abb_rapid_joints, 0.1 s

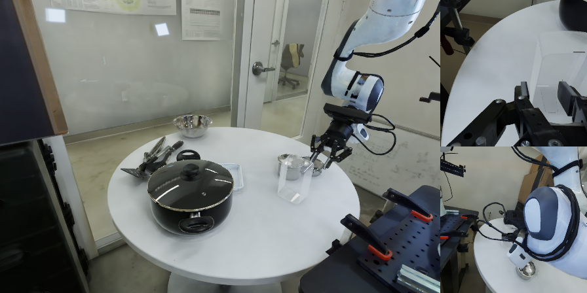R joints -14 44 -20 -113 50 96 8, 409 -92 125, -16 83 -53, 98 21 2, 38. Camera 42 555 515, 73 -51 -45, -56 -83 3
MoveAbsJ [-14.0,44.3,-19.9,-113.4,49.7,96.3,8.3], vmax, fine, tool0;
g_MoveTo 38.3;

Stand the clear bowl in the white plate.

MoveAbsJ [-17.4,49.8,-18.1,-107.0,49.7,89.0,9.3], vmax, fine, tool0;
g_MoveTo 37.8;
